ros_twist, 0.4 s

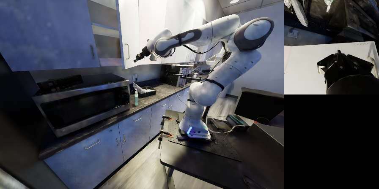R 539 -152 513, 81 -11 -57, 13 99 0, 0. Camera 238 599 544, 26 -87 -42, -96 -30 2

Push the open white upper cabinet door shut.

twist: {linear: {x: 0.033, y: 0.007, z: 0.001}, angular: {x: 0.01, y: 0.01, z: -0.03}}
gripper: {position: 0.000}
